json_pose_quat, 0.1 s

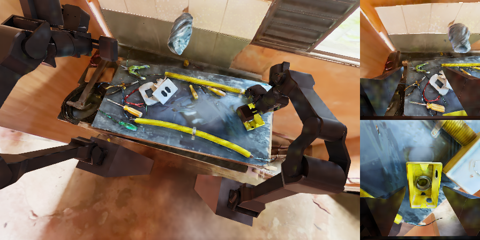R 352 -294 57, 0 0 -100, 61 -80 0, 80. L 350 302 273, 76 1 -66, 0 -100 -1, 86. Camera 37 -59 645, 32 10 -94, 28 -96 0
{"right": {"position": [0.352, -0.294, 0.057], "rotation": [0.002, 0.948, 0.319, 0.001], "gripper": 0.080}, "left": {"position": [0.350, 0.302, 0.273], "rotation": [0.006, -0.910, 0.002, -0.415], "gripper": 0.086}}

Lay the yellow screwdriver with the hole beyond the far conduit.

{"right": {"position": [0.355, -0.271, 0.089], "rotation": [0.001, 0.947, 0.320, 0.005], "gripper": 0.078}, "left": {"rotation": [0.005, -0.909, 0.002, -0.416]}}
